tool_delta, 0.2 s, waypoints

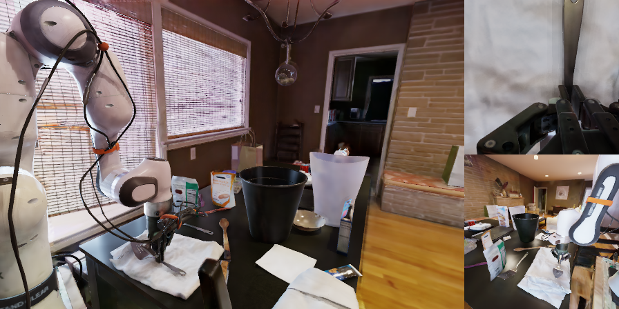R -239 512 674, -1 100 -2, -49 -3 -87, 12. Camera 556, 0 21 98, 100 -1 0

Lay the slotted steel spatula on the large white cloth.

R502488503503500498492
